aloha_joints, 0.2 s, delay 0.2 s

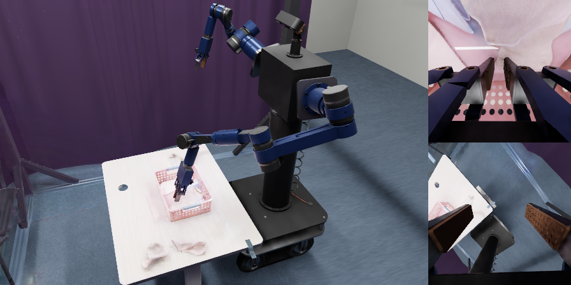R joints 55 -51 -152 -69 -122 -98, 230 -506 411, 27 -1 -96, -64 -75 -17, 75. L joints 13 97 -36 108 -55 -64, 535 59 27, 33 0 -94, 1 100 0, 15. Camera 774 1242 1159, -28 -78 -56, -94 34 0
[0.233, 1.685, -0.629, 1.892, -0.967, -1.110, 0.20, 0.963, -0.893, -2.654, -1.204, -2.122, -1.719, 1.00]

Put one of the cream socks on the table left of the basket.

[0.231, 1.685, -0.630, 1.895, -0.966, -1.117, 0.00, 0.963, -0.893, -2.654, -1.204, -2.122, -1.719, 1.00]
